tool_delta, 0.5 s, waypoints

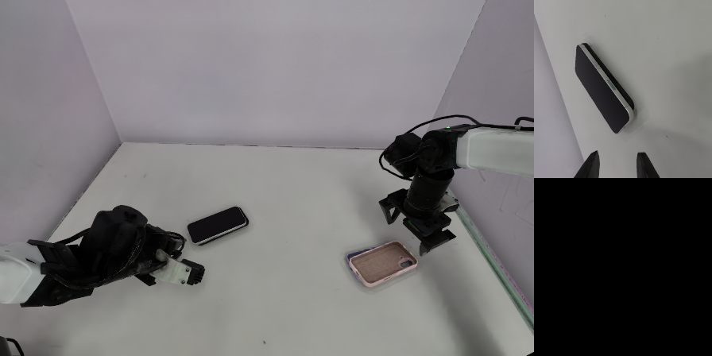R 317 494 382, 10 99 3, -40 1 92, 94. L -190 518 364, 39 64 66, -33 77 -54, 29. Camera 594, 1 66 76, 100 -1 0

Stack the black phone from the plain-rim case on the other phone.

R500500502500500500501 L500498500501500500501
